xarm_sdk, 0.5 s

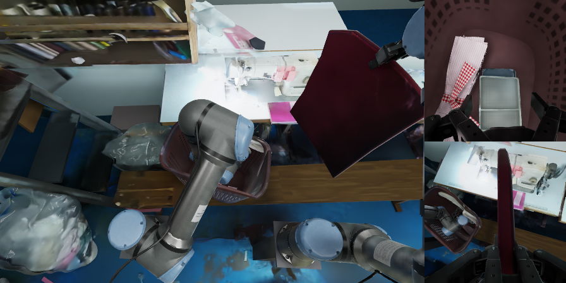R 389 -378 577, 33 19 -92, 38 -92 -6, 16. L 388 39 -213, 6 41 -91, 100 1 7, 87. Camera -83 22 978, 48 3 -87, 5 -100 0
right.set_servo_cartesian([389.5, -378.3, 576.7, -176.4, -22.3, 20.8])
right.set_gripper_position(156)
left.set_servo_cartesian([387.9, 39.5, -213.3, 175.9, -24.0, 92.1])
left.set_gripper_position(846)

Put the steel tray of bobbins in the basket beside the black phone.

right.set_servo_cartesian([389.5, -378.4, 576.7, -176.3, -22.2, 20.7])
right.set_gripper_position(4)
left.set_servo_cartesian([337.6, 68.6, -38.6, 168.9, -26.1, 119.9])
left.set_gripper_position(850)
